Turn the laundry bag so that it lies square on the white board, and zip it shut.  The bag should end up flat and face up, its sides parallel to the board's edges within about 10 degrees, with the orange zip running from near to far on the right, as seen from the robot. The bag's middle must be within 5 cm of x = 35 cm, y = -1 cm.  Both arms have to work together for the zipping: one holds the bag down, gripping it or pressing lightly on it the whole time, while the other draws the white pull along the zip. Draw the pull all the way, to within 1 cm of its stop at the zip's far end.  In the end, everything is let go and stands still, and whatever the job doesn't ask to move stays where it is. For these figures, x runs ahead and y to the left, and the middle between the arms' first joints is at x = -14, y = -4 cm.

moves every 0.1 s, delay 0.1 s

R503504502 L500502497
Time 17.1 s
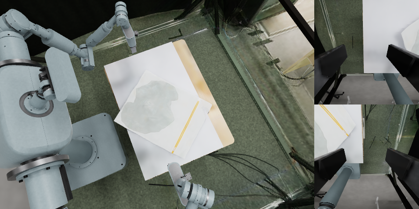C573 R518735231500600501537501407088e501694153 L457757423502600500538499408088e395737403

R509505504 L501504494
R516515510500500499488 L501508486500500500489
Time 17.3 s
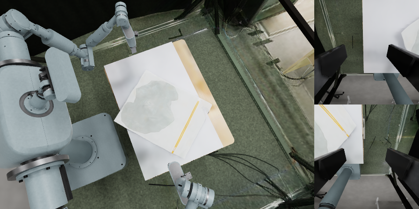C573 R519736231501600502536501407088e501694154 L457758422502600500538499408088e395738403

R522523515500500499488 L501512480500500500489
R529532521500500500483 L501517471500500500483
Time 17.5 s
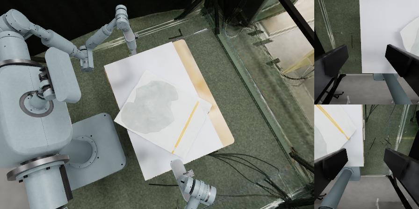C573 R523741234501600502536501407078e501697156 L457760419501600500538499408080e394739400

R535539525500499500486 L501520465500500500485
R536541525500500500481 L501524460500501500479
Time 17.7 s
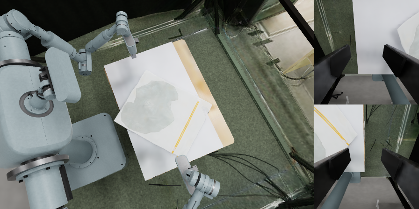C573 R530749239502600502537501407066e501700161 L458763412501600500539500408068e392741396

R536541526500500500484 L502525457500501500482
R536541527500500499481 L501524457500501500480
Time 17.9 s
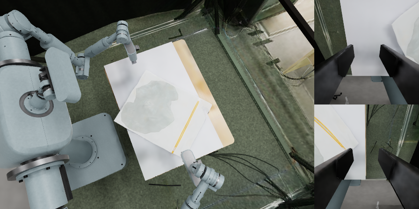C573 R537758245502600501537501407052e502704168 L458768404502600500538500408053e390743390

R535540525500500499485 L501523461500501500485
R530533521500500500487 L500519469500500500487
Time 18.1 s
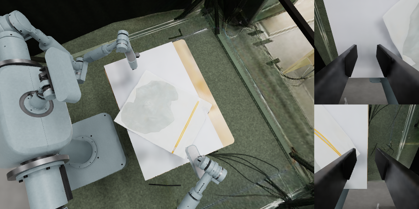C573 R545768250502600501537500407039e502707174 L459773395502600500538499407039e387745385

R525526519500500500490 L500514476500500500490
R517515512500500500493 L500509485500500500493e495502502
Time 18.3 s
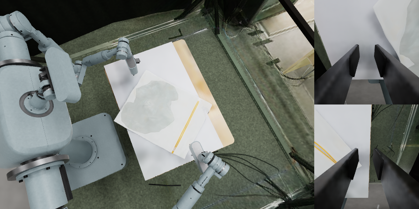C573 R550776255502600501537500407029e503708181 L459777388502600500538499407030e385746381

R511508507 L500505491500500500495e497501509
R507502504 L500502497
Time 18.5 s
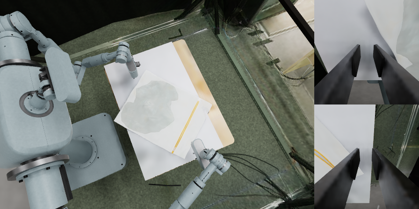C573 R553780257502600501537500407025e503709185 L459779385502600500538499408026e384747381

R504497501
R504496499
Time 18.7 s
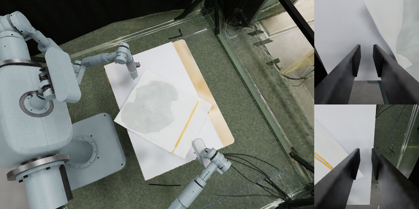C573 R554780258502600501537500407024e503709186 L459779384502600500538499408025e384747382

R503497499
R503497499
R503496499
R502497500
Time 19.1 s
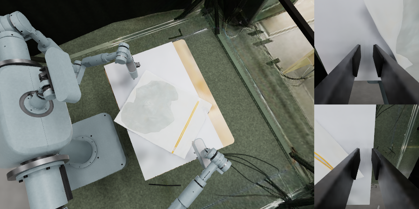C573 R554780258502600501537500407024e503709186 L459779384502600500538499408025e384747382

hold
hold
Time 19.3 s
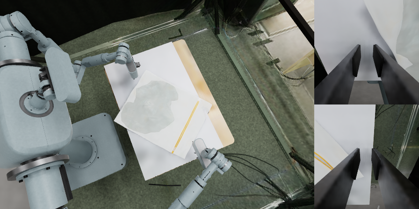C573 R554780258502600501537500407024e503709186 L459779384502600500538499408025e384747382

hold
R499504500 L501504500
R498507500 L501507500
R495514501 L501512500
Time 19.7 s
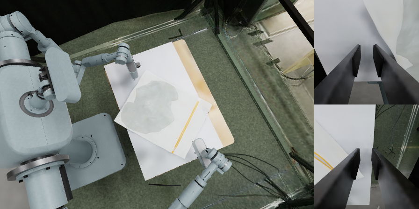C573 R555780258502600501537500407024e503709186 L459779384502600500538499408025e383747382

R492519503 L502517499
R490515503499500502500 L504515498e495501510
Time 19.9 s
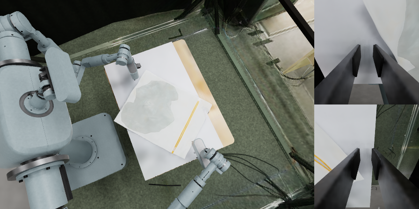C573 R554783258503600501537500407024e502710186 L460783384503600500538499407025e382747383

R491510504 L505509497501500500500e499500511
R491506505 L507505498501500499500
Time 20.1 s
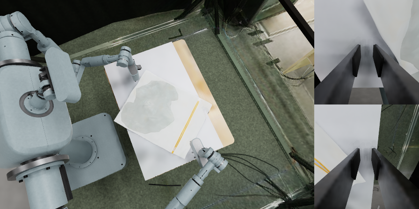C573 R552786259501600501538500407024e502711187 L460786384502600500538499408025e381747384

R490503505 L508503496
R491501501 L508501500501500498500
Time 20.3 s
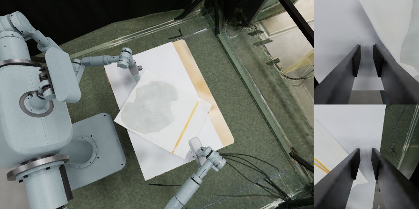C573 R550787260501600500537500407024e501712187 L462787383503600501538500407025e381747385

R492501497 L509500506
R488501494 L512500511501500497500e504497514
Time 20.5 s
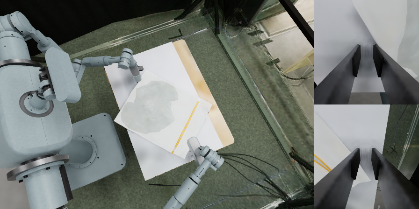C573 R548787261501600501537500407024e501713187 L464787383504600501538499407025e382747385

R483500492 L517499514501500496500e504497516
R478500493 L519499519502500496500
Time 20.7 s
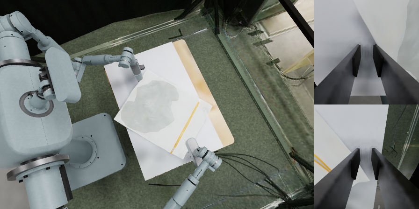C573 R545787259501600500537500407024e499714184 L467787386507600502538499408025e383746388

R475501493 L522499520502500495500
R473501495 L523499521502500495500
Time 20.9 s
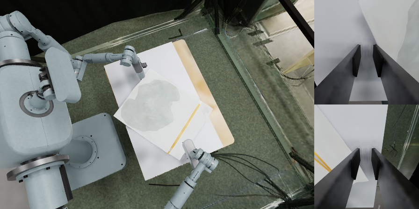C573 R540787257501600500537500407024e498714181 L472787389511599503538499408025e384745390

R472501497 L524499520503500496500
R471501499 L523499519503500496500
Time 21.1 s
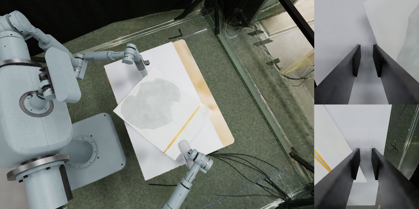C573 R535787257501600500537500407024e496716178 L477787393514599505538499407025e386745393

R470500500 L524498519502500495500
R470500502 L524499518502500495500
